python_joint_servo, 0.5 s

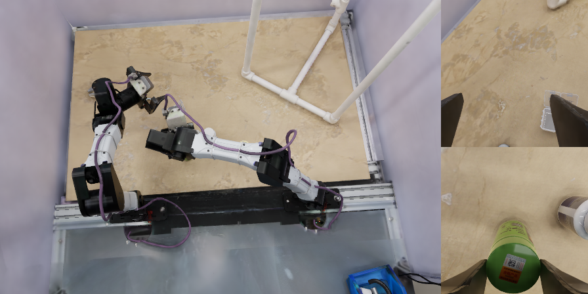R joints 71 128 117 -64 27 57, 199 130 108, 49 7 -87, 18 -98 2, 49. L joints 5 83 47 12 55 34, 393 207 186, 58 -78 -24, -81 -54 -23, 86. Camera -123 19 1215, 27 -1 -96, -6 -100 -1
right.servo_j([1.246, 2.228, 2.043, -1.125, 0.470, 0.991])
right.gripper.move(0.049)
left.servo_j([0.079, 1.449, 0.829, 0.210, 0.963, 0.591])
left.gripper.move(0.086)

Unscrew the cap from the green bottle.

right.servo_j([1.196, 2.275, 2.314, -1.275, 0.412, 1.014])
right.gripper.move(0.005)
left.gripper.move(0.087)
